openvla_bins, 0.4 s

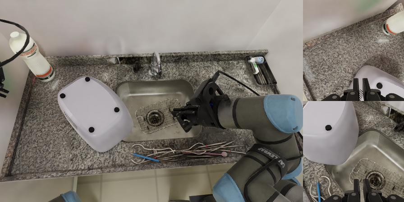R 82 39 598, -60 3 80, 56 -69 45, 9. L -408 -24 491, -16 23 96, 31 -91 27, 9. Camera 760, 5 -46 -89

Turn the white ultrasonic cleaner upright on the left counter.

73 122 182 139 90 86 26 146 147 168 119 110 52 26
